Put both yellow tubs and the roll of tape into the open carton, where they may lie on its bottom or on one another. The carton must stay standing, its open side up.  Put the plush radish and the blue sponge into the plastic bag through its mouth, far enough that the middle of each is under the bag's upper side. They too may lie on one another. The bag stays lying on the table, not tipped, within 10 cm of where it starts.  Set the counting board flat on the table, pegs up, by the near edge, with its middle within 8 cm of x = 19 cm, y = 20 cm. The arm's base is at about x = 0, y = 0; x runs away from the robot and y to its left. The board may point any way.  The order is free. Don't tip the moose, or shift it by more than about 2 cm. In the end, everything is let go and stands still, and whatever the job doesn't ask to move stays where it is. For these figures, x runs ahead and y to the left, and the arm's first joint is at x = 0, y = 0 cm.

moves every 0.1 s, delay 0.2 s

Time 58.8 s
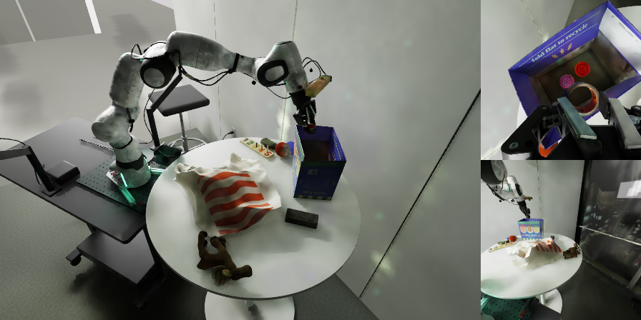C538 R576644486537591483440509420045e431581490

R532513488503493502490
R530522489503492502490
R528526489503491502490
R521534491504493503490
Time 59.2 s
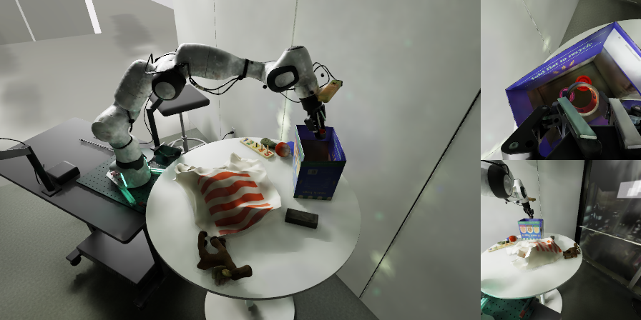C538 R586649480538591484445508417045e439592488

R513539494504496504490
R507536498505498504490
R504536499505498504490
R503536499505499504490
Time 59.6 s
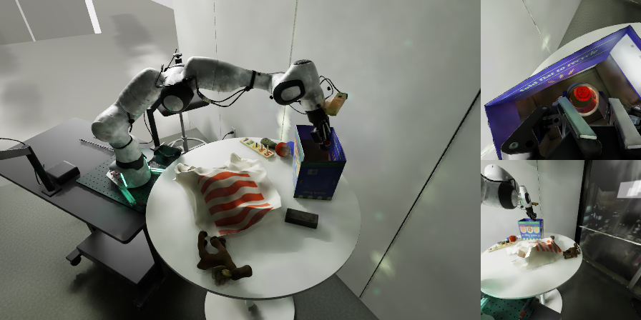C538 R589661476536592485447507416045e444600486

R502532498505499503490
R502535497505499503490
R502535497505499503490
R504528499505499502490
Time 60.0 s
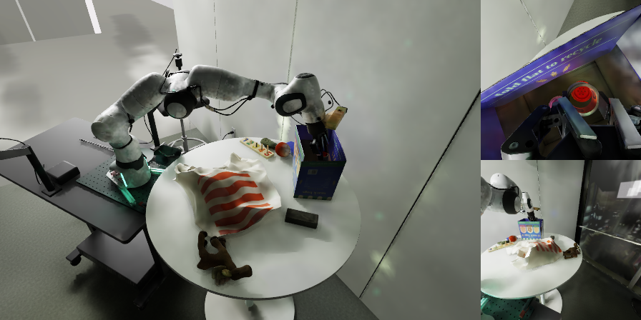C538 R588673474531594486446505416045e446605485

R504525499505499501490
R505521500504499500490
R505517500504499500490
R505510502504499499490
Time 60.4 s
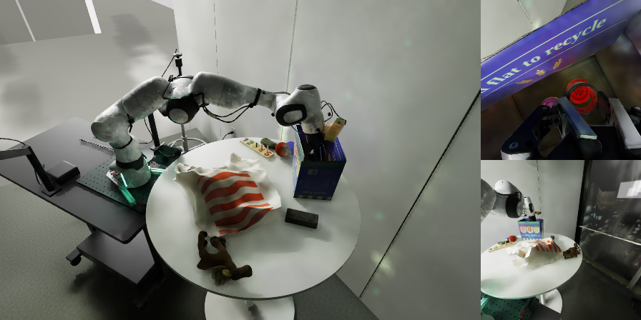C538 R587683472528595486445504417045e448610484

R505508502504499499490
R505506502504499499490
R504506502504499500490
R504506502504499500490
